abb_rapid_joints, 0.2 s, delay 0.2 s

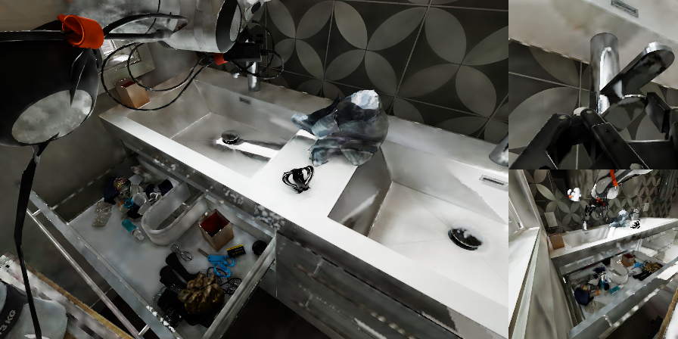R joints -53 47 56 -89 -38 155 -6, 823 -83 148, 62 17 -77, -29 96 -2, 48. Camera 119 -495 446, 61 36 -70, 45 -89 -6
MoveAbsJ [-52.6,47.0,56.2,-89.3,-38.0,154.7,-6.0], vmax, fine, tool0;
g_MoveTo 48.3;

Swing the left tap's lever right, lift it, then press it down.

MoveAbsJ [-55.4,60.9,66.0,-77.8,-33.1,145.2,-30.9], vmax, fine, tool0;
g_MoveTo 37.8;
